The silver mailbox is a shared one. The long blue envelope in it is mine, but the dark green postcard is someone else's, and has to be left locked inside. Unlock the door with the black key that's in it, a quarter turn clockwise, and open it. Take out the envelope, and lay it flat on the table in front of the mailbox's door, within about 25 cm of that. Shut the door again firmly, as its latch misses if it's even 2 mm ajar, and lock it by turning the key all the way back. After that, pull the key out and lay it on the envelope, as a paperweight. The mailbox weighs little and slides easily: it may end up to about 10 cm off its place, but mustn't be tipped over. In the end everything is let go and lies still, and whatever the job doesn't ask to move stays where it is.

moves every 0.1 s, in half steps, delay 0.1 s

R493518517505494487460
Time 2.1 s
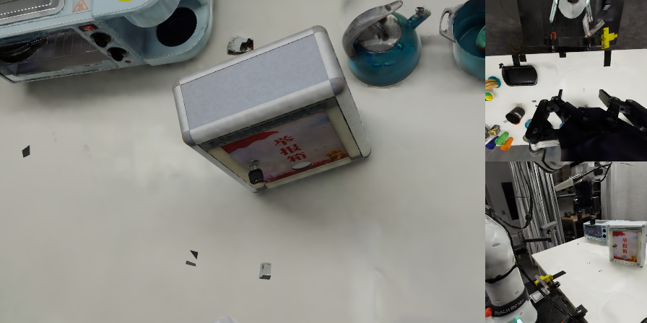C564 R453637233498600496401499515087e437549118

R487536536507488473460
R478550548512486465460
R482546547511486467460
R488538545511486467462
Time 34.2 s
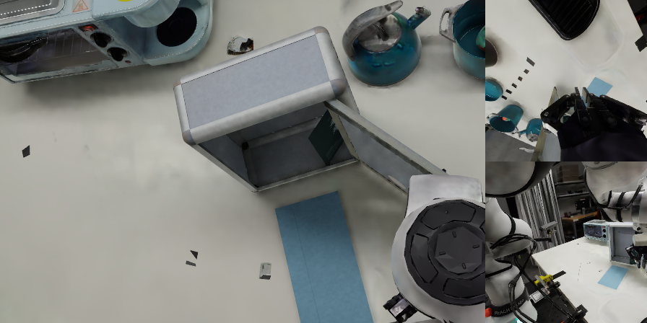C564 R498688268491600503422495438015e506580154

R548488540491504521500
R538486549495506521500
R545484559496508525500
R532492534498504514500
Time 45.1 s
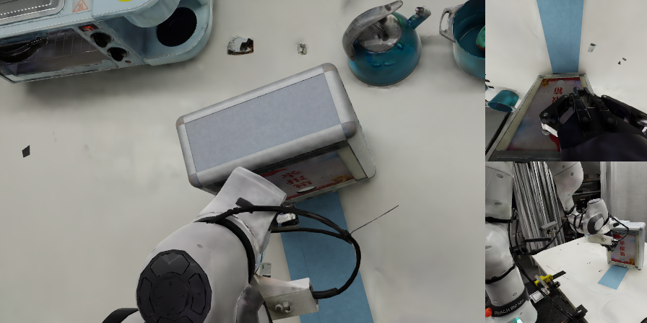C564 R441693294495591540401502483021e448559187

R504498499
R504498499
R504498499
hold
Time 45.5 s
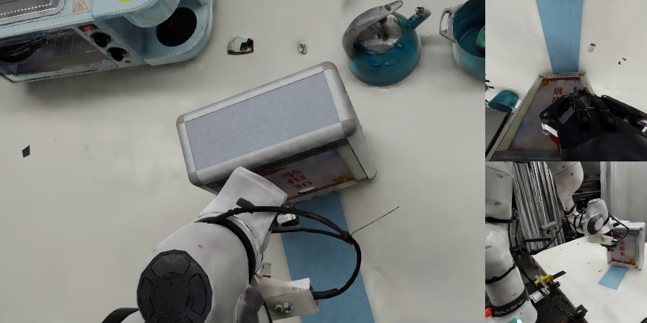C564 R441693294495591540401502483021e448559187

hold
hold
hold
hold
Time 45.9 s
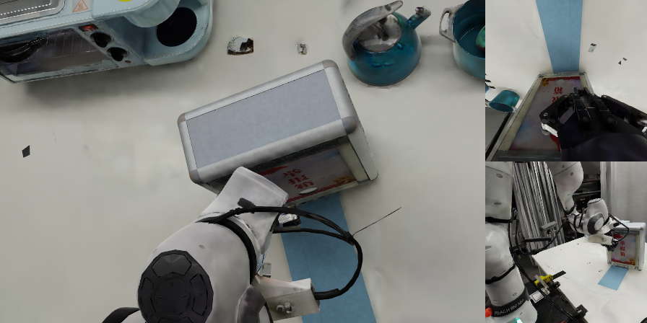C564 R441693294495591540401502483021e448559187

R497500510500496500490
R494500519499492498490
R492500533500492500490
R491502539500492500490
R494502529
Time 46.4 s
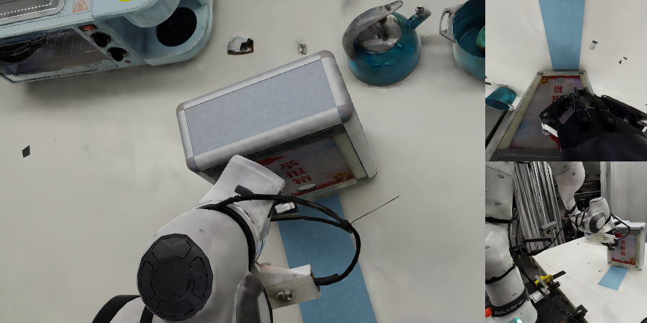C564 R440693298493592540402502478021e449560189

R494502526500496500490
R493502522
R493504527502496499490
R495504523
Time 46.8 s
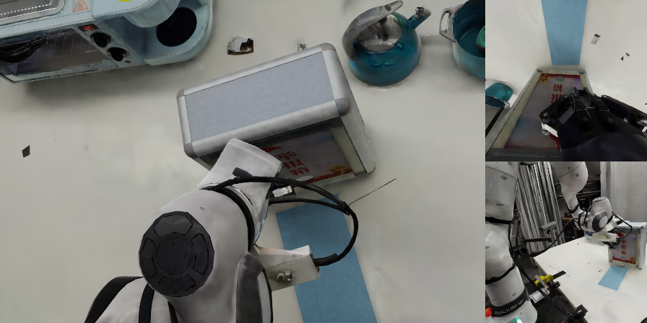C564 R439693302493592539403502476021e450562191

R494504519
R494504519
R494504519
R495504521
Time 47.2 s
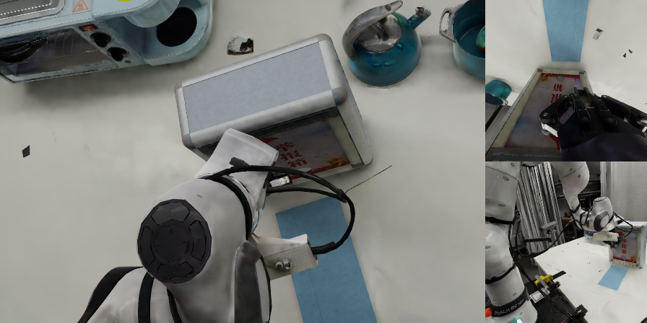C564 R439693305493592540403503476021e450563193

R497504512500498500514
R499504508500498500513
R498504504501500502513
R499502506501500502507
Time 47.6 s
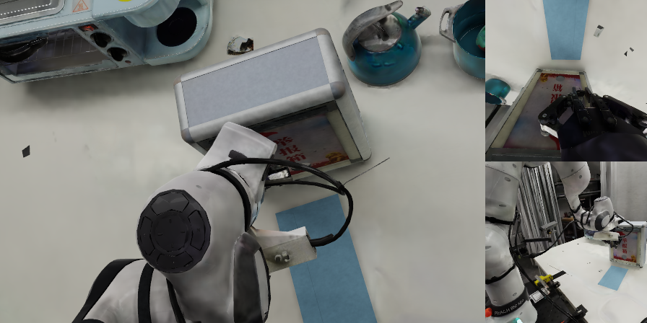C564 R439693306492592539403503475034e450564194

R496500505
R498502504
hold
hold
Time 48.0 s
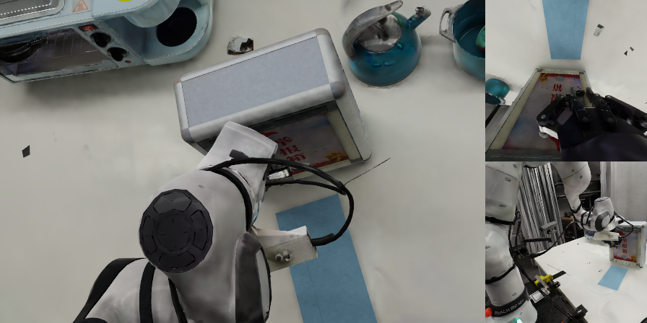C564 R438693306492591540403502475034e450564194

hold
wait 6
R499500498500506500500
R498500497500510503500
R497498495500508503495
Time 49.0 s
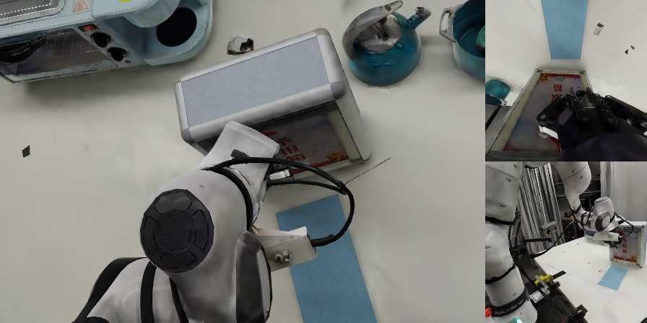C564 R438694307492591540402501478034e450564194

R499496496498504501495
R502496496500502500467
R500498497500502500470
R500500497500500500473
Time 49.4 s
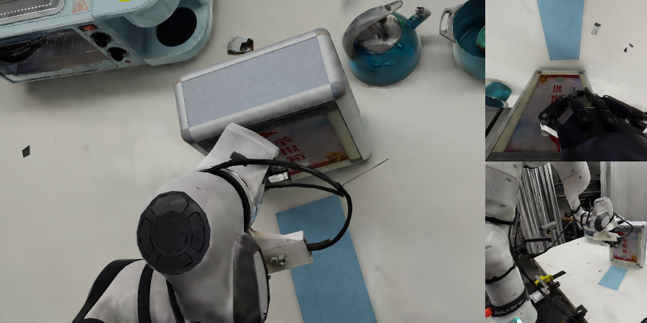C564 R438693306492591540402501480021e449564194

R500498497499500498478
R500498497499500498478
R500500500500500500478
R500500500
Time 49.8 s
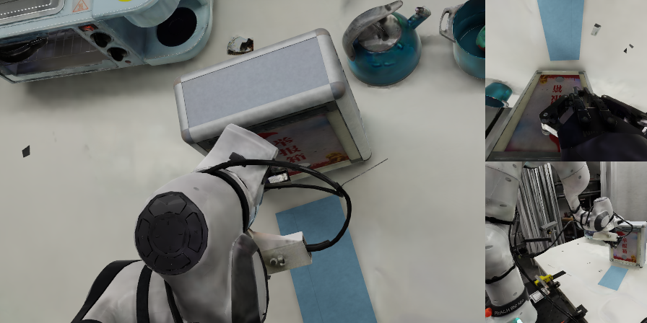C564 R438693306493592540402501480021e449564194

hold
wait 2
R499500496
R502500489
R504500475
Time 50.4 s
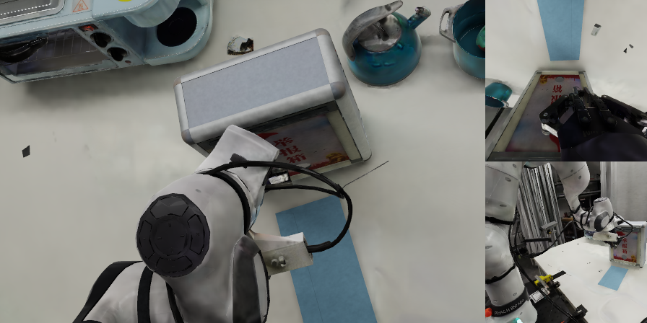C564 R438693306493591540402501480021e449563193

R507500461
R507498455
R507498461
R505500469
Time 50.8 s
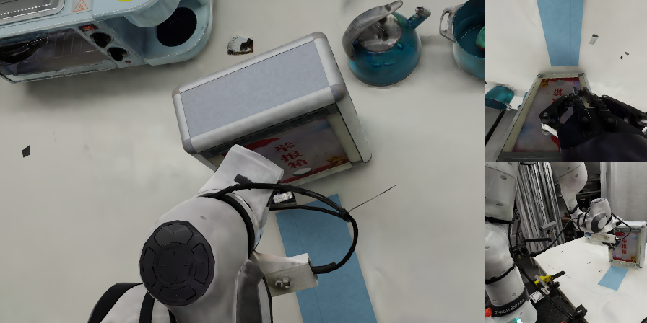C564 R440693299493591540402501480021e450561190

R502500482
R502502486
R502500486
R503500483
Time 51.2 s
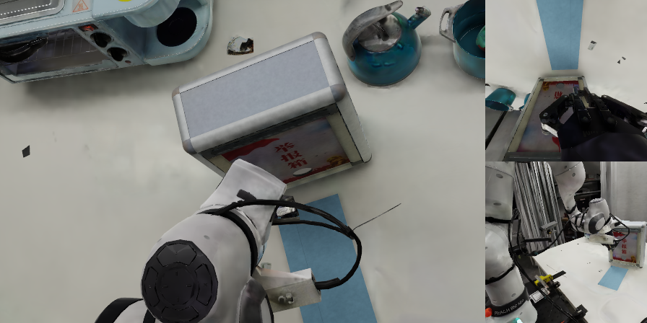C564 R440693295493591540402501480021e450560188

R502500482
R502500482
R503500483
R501500492
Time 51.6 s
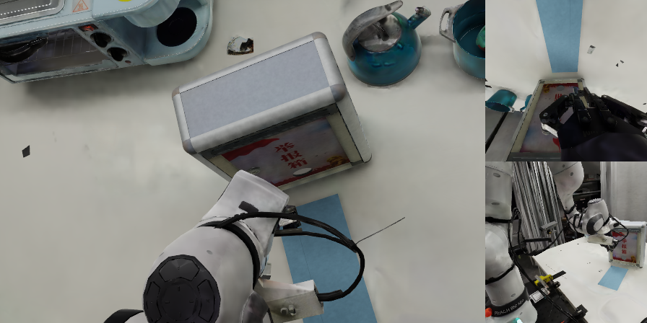C564 R441693292493591540402501480021e450559186

hold
hold
hold
R514522485494500499490
R528544470492498499490
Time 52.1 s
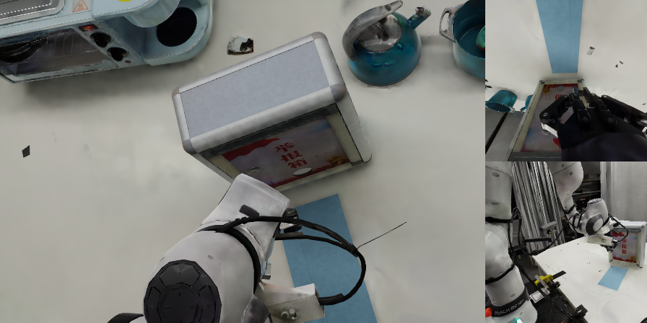C564 R441694291493592539402501480021e451559186

R539558462489496498490
R525536480494498499490
R520532480494498499490
R523540474492496499490
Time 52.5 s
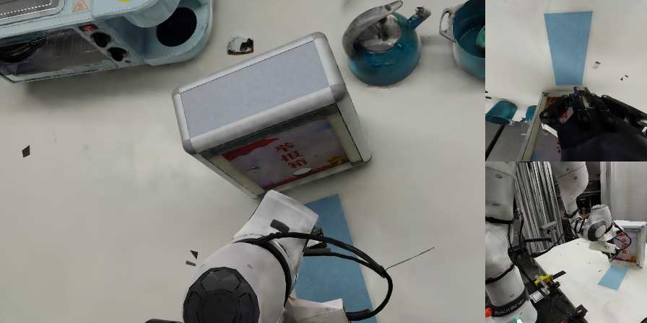C564 R447702285493594534402500478021e455562189

R537558462489496498490
R525538480494498499490
R517532486496498498490
R516534484493498497490
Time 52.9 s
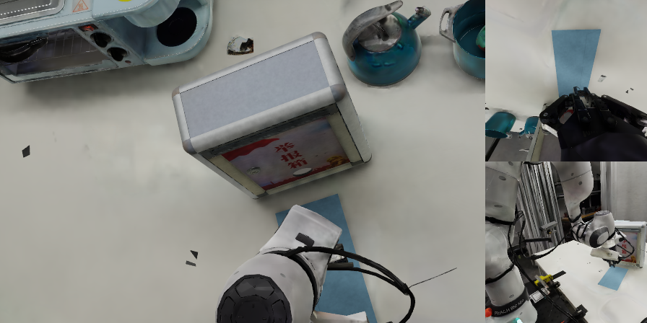C564 R452711279493596529403500476021e458565192

R524544478493498497490
R515526490
R505520497
R500522497
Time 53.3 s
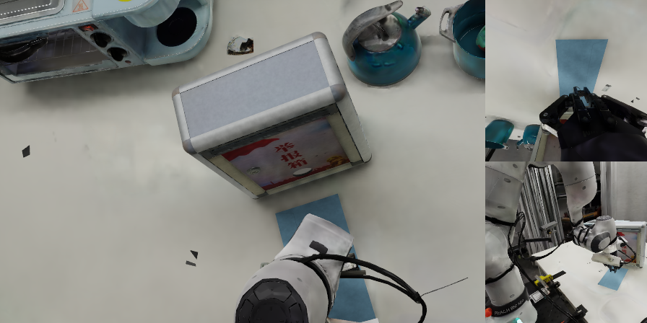C564 R455717276494596526403500476021e459567195

R502528499
R503522500
R503516500
R503508500
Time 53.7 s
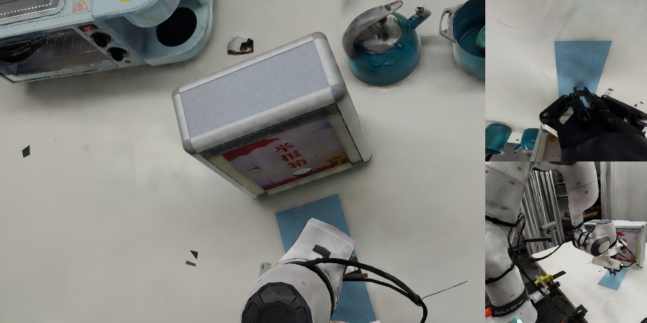C564 R456721276494596526403500476021e460570197

R501512502
R501514502
R500518500
R500512500
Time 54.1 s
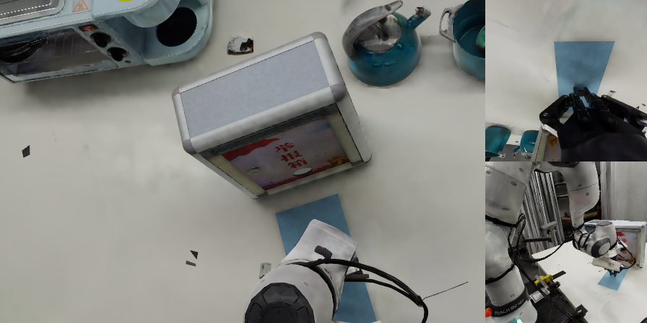C564 R456724276494596526403500476021e460571199

R501504502
hold
hold
hold
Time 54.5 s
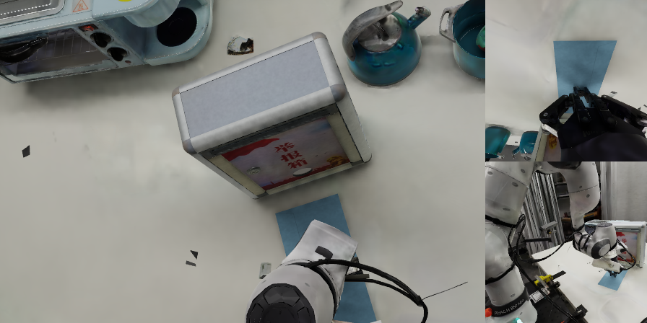C564 R456724276494596526403500475021e460572199

hold
R502502499497500500518
R500502500498500501519
R500500500500500500518
R499500498500500500512
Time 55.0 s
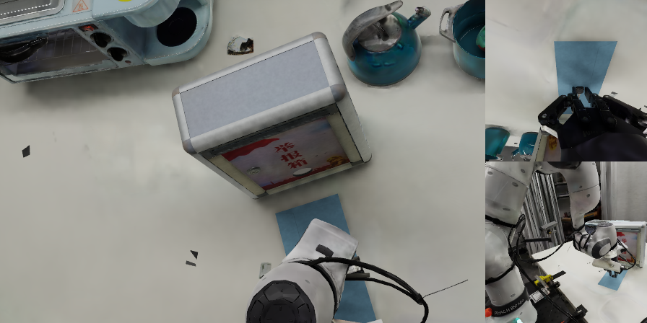C564 R456724276494597525403500475036e460572199

hold
hold
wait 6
R500482500
R500462500
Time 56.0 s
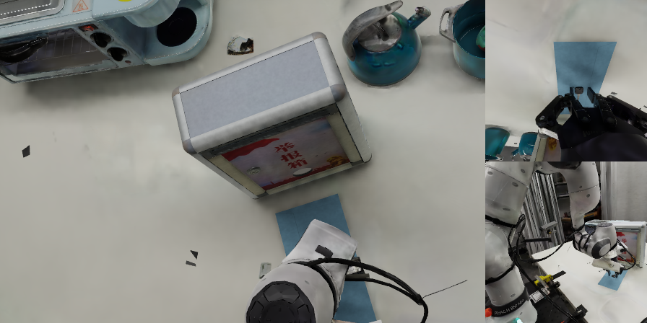C564 R456724276494597525403500475039e459571199

R500440493500500500520
R498434487498500501520
R498424480500500503518
R496416481500500503509
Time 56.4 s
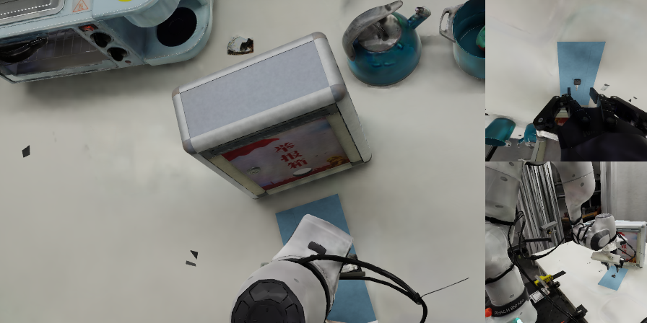C564 R456711275494597525403500475059e458562188

R498410477
R495410476
R495448486
R497486492
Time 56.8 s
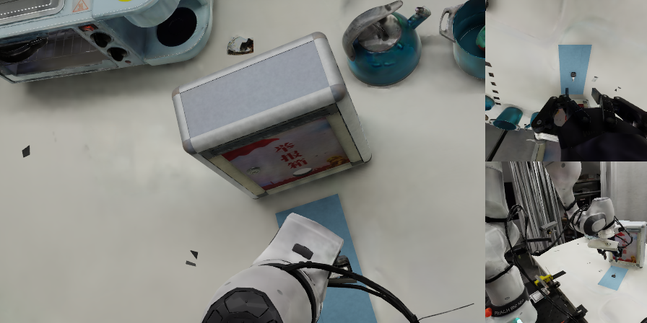C564 R456695272494597525403500476060e455554176

R497510500
R502506503
hold
hold
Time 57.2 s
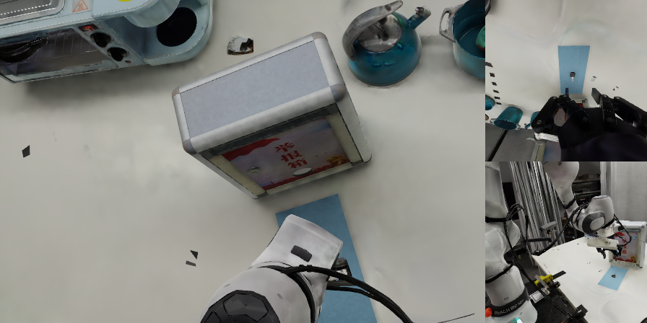C564 R455694271493597525403499475060e454553175

hold
hold
hold
hold
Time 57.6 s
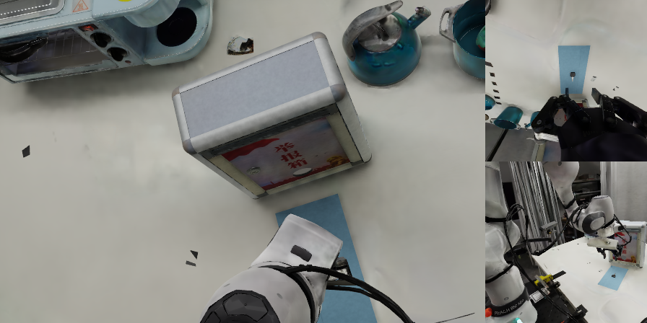C564 R455694271493597525403499475060e454553175

hold
hold
hold
hold
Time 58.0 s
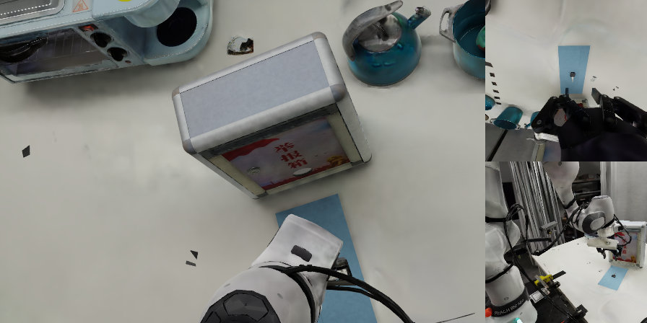C564 R455695271493597525403499475060e454553175

hold
hold
hold
hold
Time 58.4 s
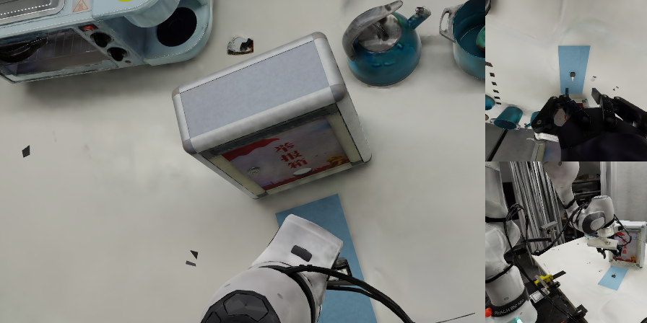C564 R455695271493597525403499475060e454553175

done
